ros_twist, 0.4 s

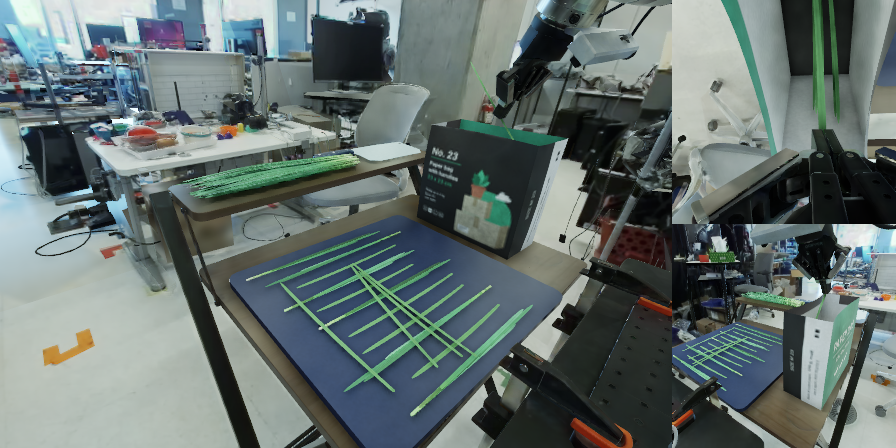R 620 -244 270, 40 -16 -91, 11 99 -12, 5. Camera 290 437 361, 68 -57 -46, -62 -78 4

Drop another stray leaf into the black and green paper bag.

twist: {linear: {x: -0.005, y: 0.014, z: 0.007}, angular: {x: 0.01, y: 0.02, z: 0.00}}
gripper: {position: 0.022}
